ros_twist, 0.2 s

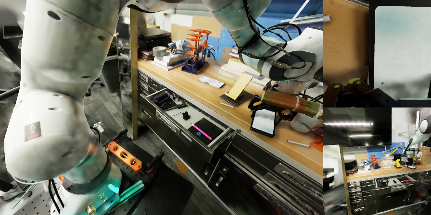R 563 -386 8, 3 -1 -100, -6 100 -1, 81. Camera -12 -297 429, 59 48 -65, 62 -79 -3

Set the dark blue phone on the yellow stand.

twist: {linear: {x: -0.030, y: 0.184, z: 0.165}, angular: {x: -0.47, y: -0.82, z: -0.44}}
gripper: {position: 0.060}
